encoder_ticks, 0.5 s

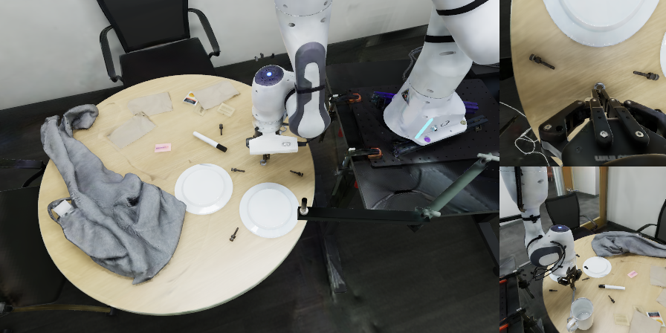R joints -8 45 -1 -142 -5 186 92, 397 -54 47, -2 1 -100, 99 -10 -2, 12. Camera 546 524 925, -9 -53 -85, -99 16 0
1961,2559,2033,437,1988,4167,3091,12

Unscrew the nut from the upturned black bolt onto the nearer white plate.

1973,2586,2026,458,1999,4189,3090,0
